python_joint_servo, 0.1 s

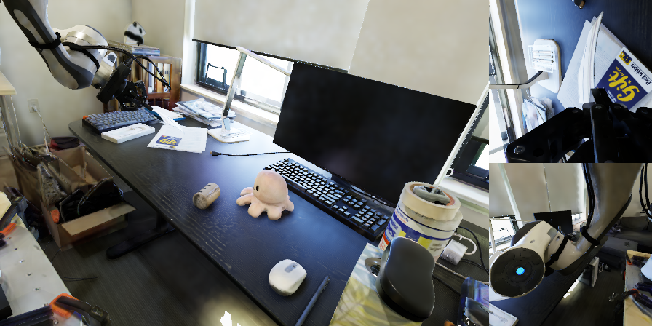R joints 69 41 -29 -104 -67 146 35, 599 412 170, 78 -26 -58, -55 18 -82, 3. Camera 43 -461 459, 73 53 -42, 64 -76 15
arm.servo_j([1.210, 0.710, -0.501, -1.810, -1.165, 2.544, 0.618])
arm.gripper.move(0.003)

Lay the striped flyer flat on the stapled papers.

arm.servo_j([1.108, 0.835, -0.496, -1.639, -1.204, 2.686, 0.539])
arm.gripper.move(0.000)
